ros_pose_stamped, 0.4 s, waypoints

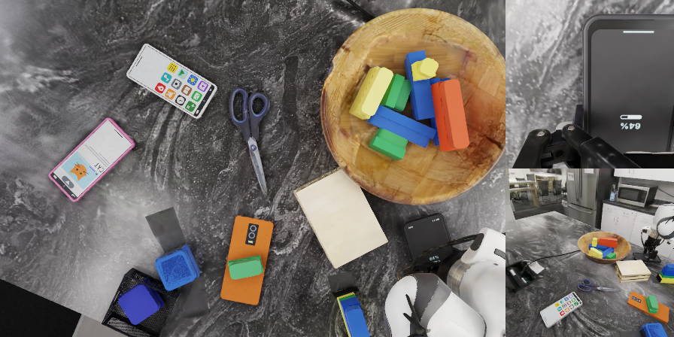R 406 -187 14, 1 1 -100, -51 86 0, 84. Camera 499 204 972, -1 -1 -100, 25 -97 0
pose: {position: {x: 0.4058, y: -0.1870, z: 0.0144}, orientation: {x: -0.265, y: 0.964, z: 0.003, w: 0.005}}
gripper: {position: 0.0842}

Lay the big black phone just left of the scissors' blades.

pose: {position: {x: 0.4097, y: -0.1533, z: 0.1202}, orientation: {x: -0.259, y: 0.966, z: 0.001, w: 0.000}}
gripper: {position: 0.0441}
